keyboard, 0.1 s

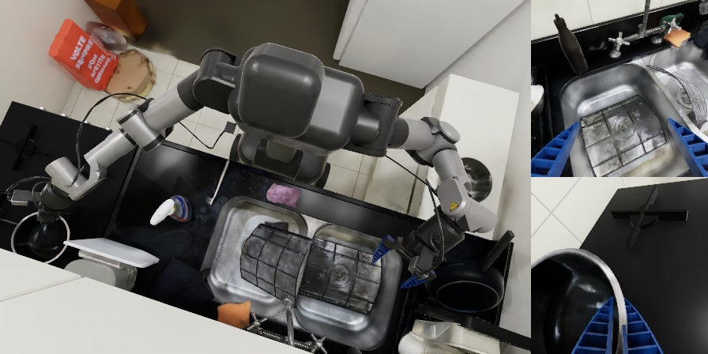R -780 1040 25, -73 58 -36, -17 36 92, 8. L 366 910 -140, -52 58 -62, -77 -2 64, 102. Camera 1099, 0 99 16, 100 0 0

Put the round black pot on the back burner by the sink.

R> f4 x8
